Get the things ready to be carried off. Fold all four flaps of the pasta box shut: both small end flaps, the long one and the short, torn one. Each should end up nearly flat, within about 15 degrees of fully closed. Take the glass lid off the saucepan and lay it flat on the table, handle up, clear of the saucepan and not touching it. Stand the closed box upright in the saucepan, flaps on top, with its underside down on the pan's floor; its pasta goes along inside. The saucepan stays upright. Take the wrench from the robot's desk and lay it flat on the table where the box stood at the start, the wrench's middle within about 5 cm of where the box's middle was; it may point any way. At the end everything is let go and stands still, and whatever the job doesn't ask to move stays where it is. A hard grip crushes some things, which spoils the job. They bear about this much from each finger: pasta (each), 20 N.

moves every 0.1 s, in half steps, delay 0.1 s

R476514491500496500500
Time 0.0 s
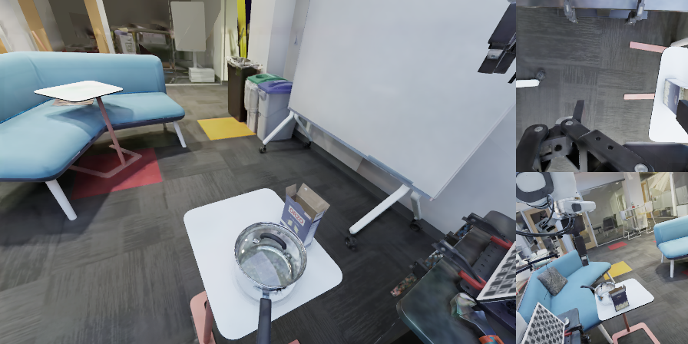C535 R617510360504600494415500447086e677427263

R449528481500492500500
R426540474501488502500
R431536479501490502500
R429538479501492502500
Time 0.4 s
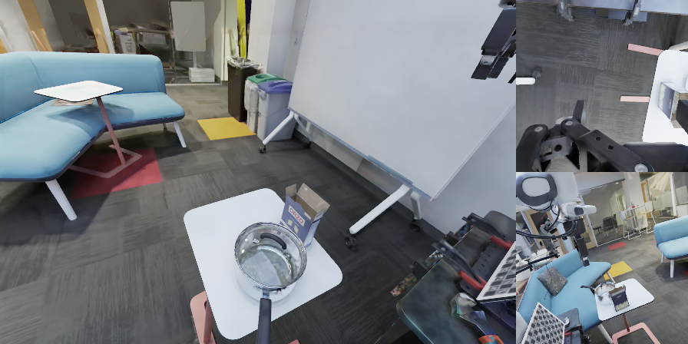C535 R610514356505600494419501442086e676426265

R425538480503492505500
R417542477503490505500
R430536481503494505500
R429538481501492504500
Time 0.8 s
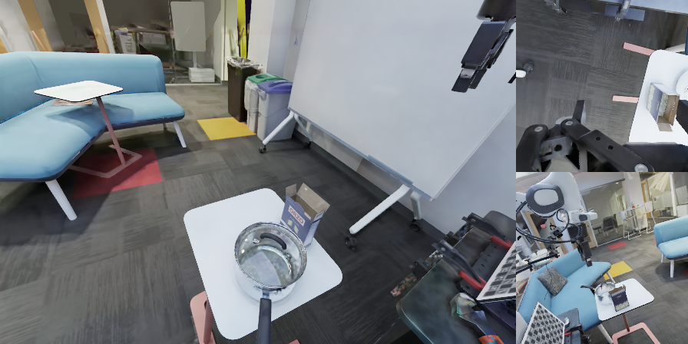C535 R601519353505600495422501438086e674425268

R425538480501492504500
R415542477501490504500
R429534481501494504500
R427536480501494504500
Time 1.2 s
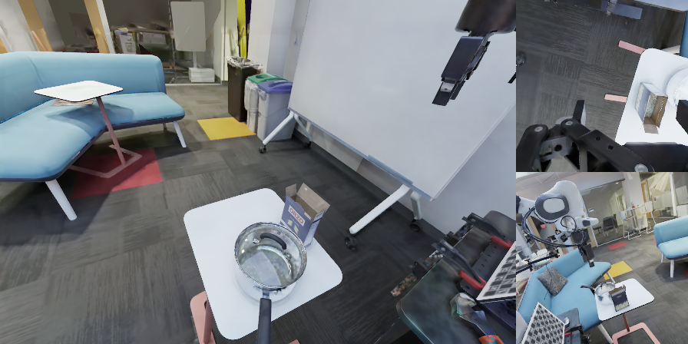C535 R590525349505600496426501432086e670424272

R422536481501492504500
R411538478500490506500
R424530482501494504500
R420530482501494504500
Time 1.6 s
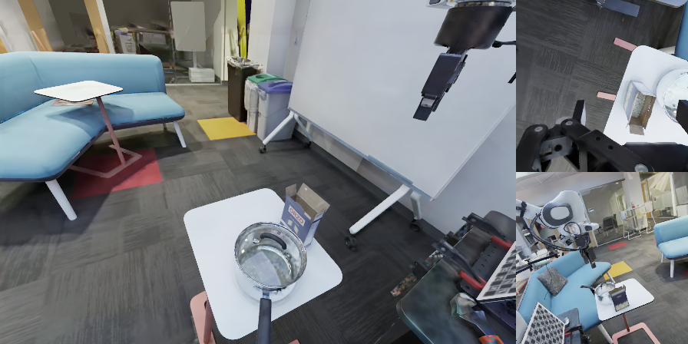C535 R582531346505600497430501429086e666423276

R415532483501492504500
R406536480498490506500
R419530484499492504500
R417532484499492504500
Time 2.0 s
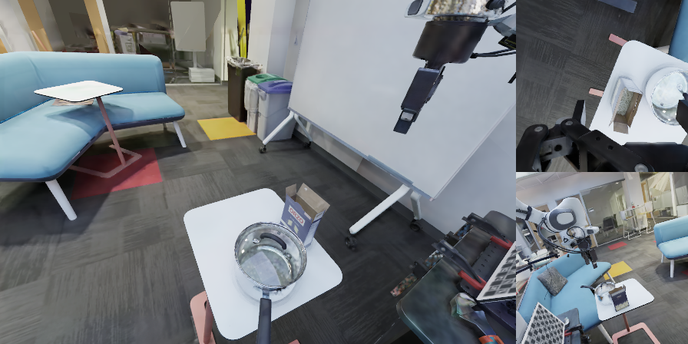C535 R571537341504600498435501424086e660423281

R413534483499492504500
R406538480501490504500
R421530485501492502500
R419532486501492502500
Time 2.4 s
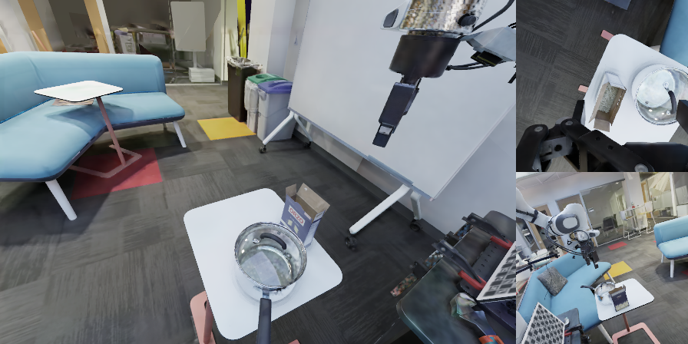C535 R562541337503600497438499421086e654423286

R415534489503490503500
R408538487503488503500
R421532491504492501500
R420534489504492501500
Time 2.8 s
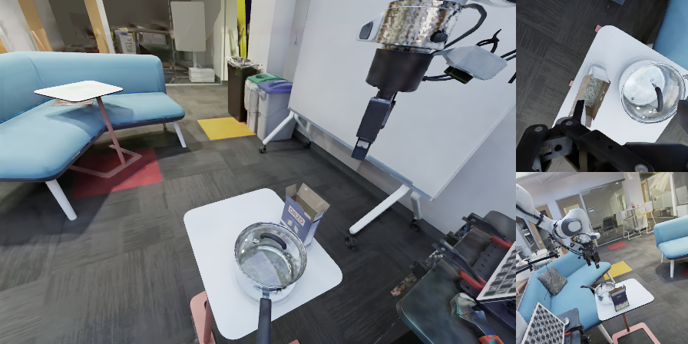C535 R552547334502600497443499418086e647424292

R414536489503490503500
R405540484503488503500
R420532489503492503500
R416536488503492503500
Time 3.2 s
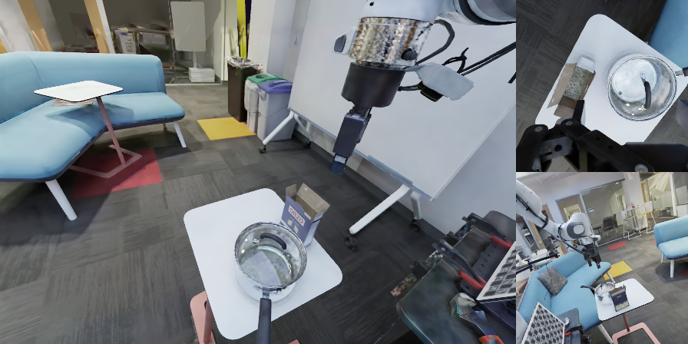C535 R541553330502600498449499414086e638427298

R414536487503490503500
R412536486503490503500
R420532487503492503500
R428528491503494503500
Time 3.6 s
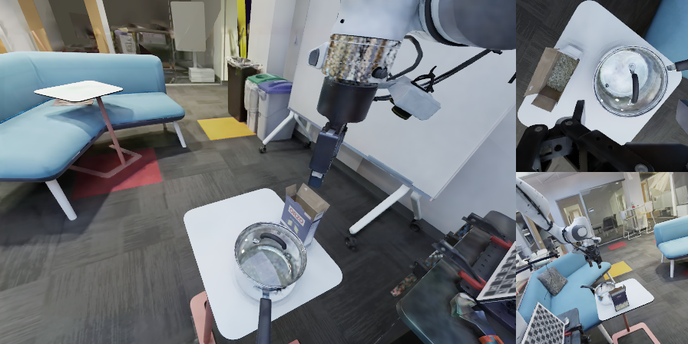C535 R532558326502600498454499411086e630431303

R437522496503494503500
R444518498503496503500
R450514500503496503500
R456510501
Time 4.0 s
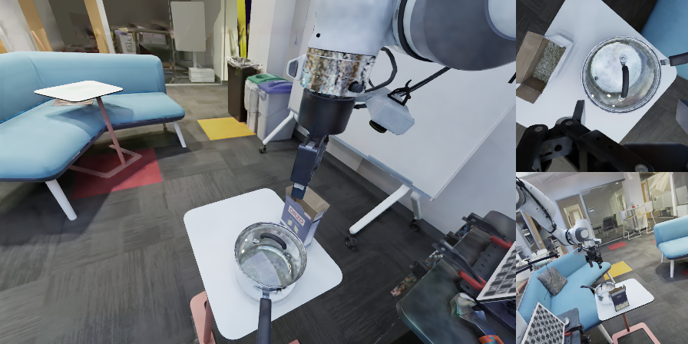C535 R526561325502600498456499410086e625434305

R465506504
R467504505
R470504504503498503500
R468506503
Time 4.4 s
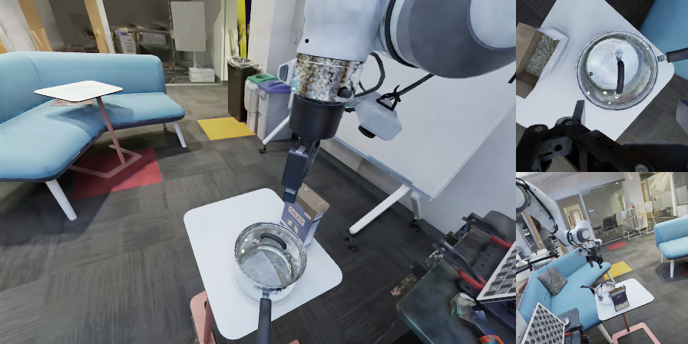C535 R523563324501600498458499409086e622436306

R468506503
R472504504
R477502506
R481500509
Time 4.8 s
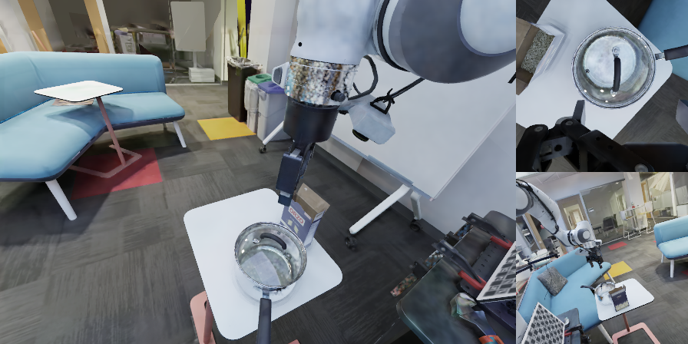C535 R521564323501600498458499409086e621437307

R485498510
R485496510
R485496510
R488498507
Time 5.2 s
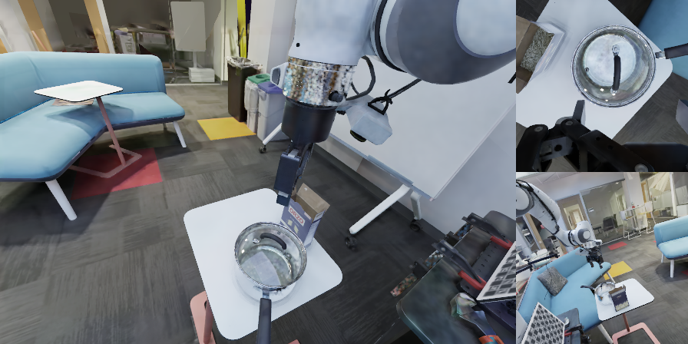C535 R520564323501600499458499409086e621438307

R491500503
R495502503
hold
hold
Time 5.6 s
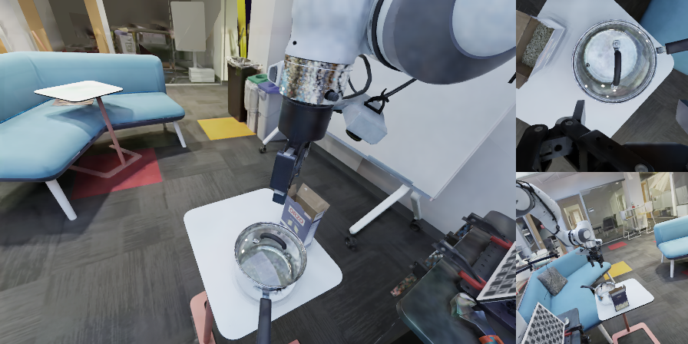C535 R519564324500600500458500409086e620438307

hold
hold
hold
R501528498500500500460
R501558498500502500460
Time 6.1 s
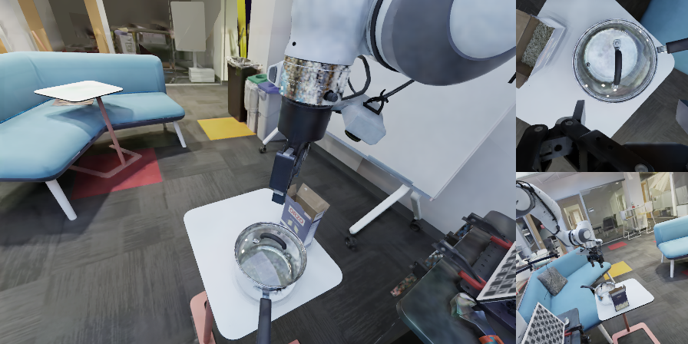C535 R518564324500600500458500409085e619439308

R501586496500504500460
R504576495498504499469
R504580493498504499478
R504580495500504500487
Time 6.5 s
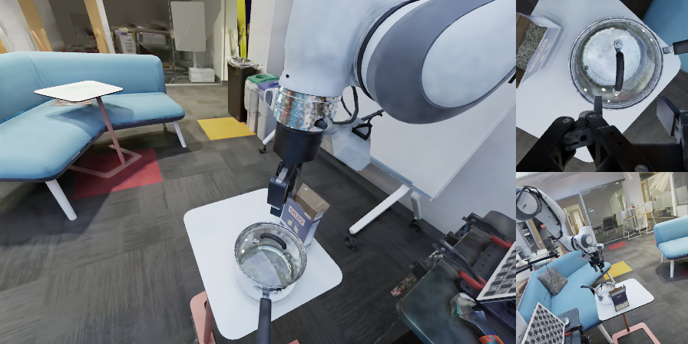C535 R518574324500600500457500410050e615442310

R503586497500506500500
R503588497
R501580496
R498568499
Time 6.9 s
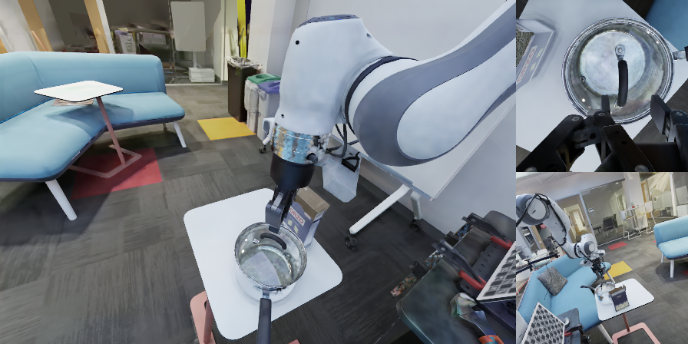C535 R519587323500600500455500411042e610448312

R496554501
R493536502
R495528503
R495522503
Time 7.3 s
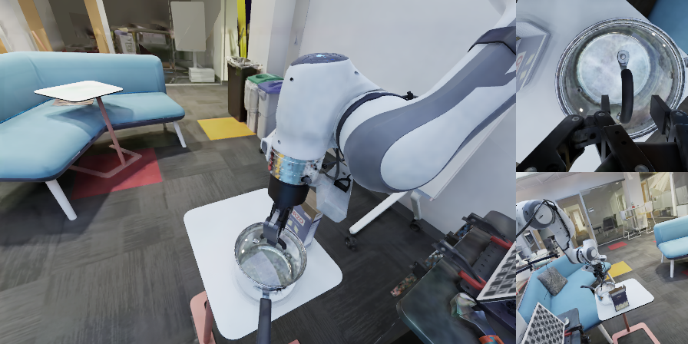C535 R519596323500600499454500411042e606453313

R497520503
R498520501
R498520501
R498520501
